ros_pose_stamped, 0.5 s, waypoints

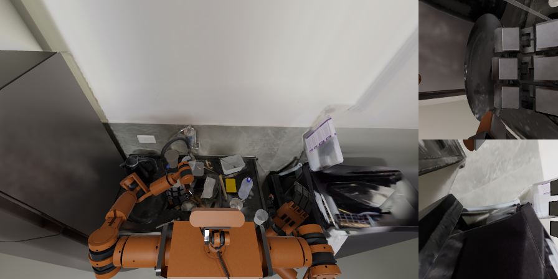R 325 -433 265, 79 -2 -61, -1 100 -3, 114, tips -129 -30 147, -227 -162 111, -204 -195 108, -175 -220 96. L 317 257 200, -47 87 10, 61 41 -68, 16, tips -133 67 122, -113 86 118, -88 110 116, -65 133 105. Camera -120 35 1258, 68 -2 -74, 0 -100 3
right_pose: {position: {x: 0.3250, y: -0.4327, z: 0.2646}, orientation: {x: -0.009, y: 0.898, z: -0.013, w: 0.440}}
right_gripper: {position: 0.1140}
right_thumb: {thumb_x: -0.1291, thumb_y: -0.0300, thumb_z: 0.1473}
right_index: {index_x: -0.2268, index_y: -0.1624, index_z: 0.1108}
right_middle: {middle_x: -0.2040, middle_y: -0.1950, middle_z: 0.1077}
right_ring: {ring_x: -0.1752, ring_y: -0.2204, ring_z: 0.0960}
left_pose: {position: {x: 0.3168, y: 0.2572, z: 0.2005}, orientation: {x: -0.531, y: -0.410, z: -0.119, w: 0.732}}
left_gripper: {position: 0.0156}
left_thumb: {thumb_x: -0.1327, thumb_y: 0.0672, thumb_z: 0.1220}
left_index: {index_x: -0.1135, index_y: 0.0859, index_z: 0.1176}
left_middle: {middle_x: -0.0881, middle_y: 0.1098, middle_z: 0.1162}
left_ring: {ring_x: -0.0646, ring_y: 0.1332, ring_z: 0.1050}

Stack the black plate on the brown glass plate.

right_pose: {position: {x: 0.3248, y: -0.4329, z: 0.2649}, orientation: {x: -0.009, y: 0.898, z: -0.012, w: 0.440}}
right_thumb: {thumb_x: -0.1291, thumb_y: -0.0299, thumb_z: 0.1473}
right_index: {index_x: -0.2263, index_y: -0.1622, index_z: 0.1112}
right_middle: {middle_x: -0.2039, middle_y: -0.1950, middle_z: 0.1078}
right_ring: {ring_x: -0.1750, ring_y: -0.2203, ring_z: 0.0961}
left_pose: {position: {x: 0.3003, y: 0.3006, z: 0.2022}, orientation: {x: -0.529, y: -0.412, z: -0.117, w: 0.732}}
left_gripper: {position: 0.0148}
left_thumb: {thumb_x: -0.1327, thumb_y: 0.0671, thumb_z: 0.1221}
left_index: {index_x: -0.1133, index_y: 0.0858, index_z: 0.1175}
left_middle: {middle_x: -0.0881, middle_y: 0.1098, middle_z: 0.1165}
left_ring: {ring_x: -0.0643, ring_y: 0.1329, ring_z: 0.1049}
